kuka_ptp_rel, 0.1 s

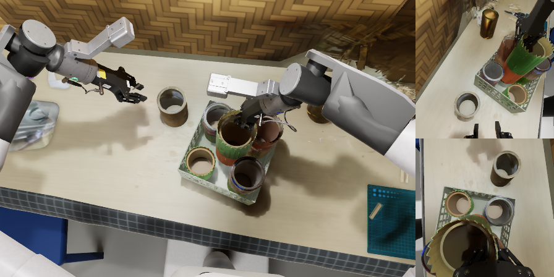R joints 119 24 -122 -89 81 41 38, 441 6 288, 6 36 -93, 99 -14 1, 10. L joints -106 63 108 -77 -51 30 -75, 478 265 312, 8 -59 -80, -93 -34 16, 30. Camera 173 61 1010, 27 3 -96, 10 -100 0

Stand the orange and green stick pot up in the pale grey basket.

R: PTP_REL {A1 -0.21, A2 0.02, A3 -0.05, A4 -0.05, A5 -0.01, A6 -0.09, A7 -0.21}
R: GRIP(0.0)
L: GRIP(30.1)
